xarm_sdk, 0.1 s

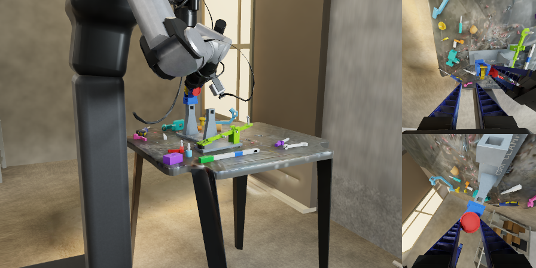R 311 92 187, 18 74 -64, -90 -15 -42, 41. L 301 176 261, 2 -1 -100, 17 -99 1, 35. Camera -218 -1180 325, 39 90 -22, 92 -40 0
right.set_servo_cartesian([311.3, 92.0, 187.0, -147.0, 39.9, -57.9])
right.set_gripper_position(335)
left.set_servo_cartesian([301.5, 176.2, 261.2, 179.4, -1.3, 9.5])
left.set_gripper_position(285)

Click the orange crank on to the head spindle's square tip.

right.set_servo_cartesian([311.3, 92.0, 186.9, -147.0, 39.9, -57.9])
right.set_gripper_position(0)
left.set_servo_cartesian([307.6, 206.2, 249.2, 178.4, -3.0, 7.1])
left.set_gripper_position(401)
